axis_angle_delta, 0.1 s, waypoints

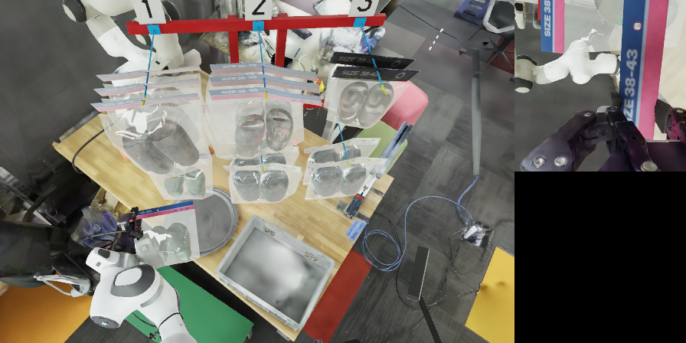R 670 419 460, 93 -17 -31, -33 -8 -94, 35. Camera 190 140 1439, 49 -12 -86, -22 -98 1

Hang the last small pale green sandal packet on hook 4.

position: 0.2 -5.1 4.1; rotation: 0.10 -0.95 -0.31 12.5; gripper: 0.0
